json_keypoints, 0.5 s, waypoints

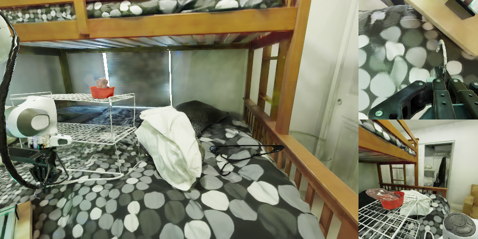R 162 273 55, -15 -12 -98, -63 78 0, 5. Camera 228 -480 502, 56 77 -30, 80 -60 -1
{"arm": {"points": [179.5, 287.7, 173.0, 169.7, 263.6, 55.2, 154.1, 282.9, 55.2]}}

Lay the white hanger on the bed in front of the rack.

{"arm": {"points": [179.7, 283.9, 141.6, 166.9, 260.6, 24.1, 154.5, 276.3, 24.1]}}
